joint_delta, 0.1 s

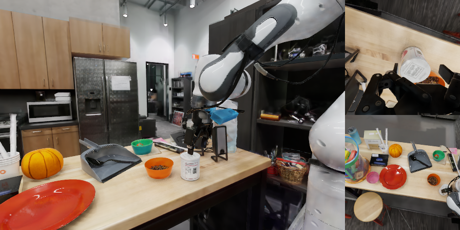R joints 3 -30 4 -161 4 141 -3, 379 47 114, 15 2 -99, -13 99 0, 87. Camera -28 519 344, 75 -65 -15, -65 -76 -1

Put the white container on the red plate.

R499509501511502492501501
